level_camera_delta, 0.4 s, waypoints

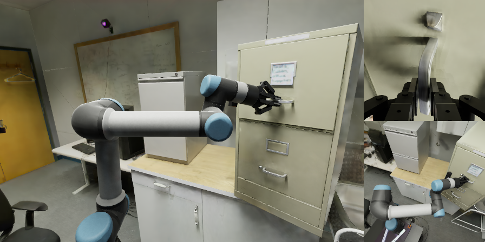R 358 108 676, 94 27 21, 22 -95 21, 11. Camera 645, -1 24 97, 100 5 0

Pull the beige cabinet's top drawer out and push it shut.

R473500475500500500489
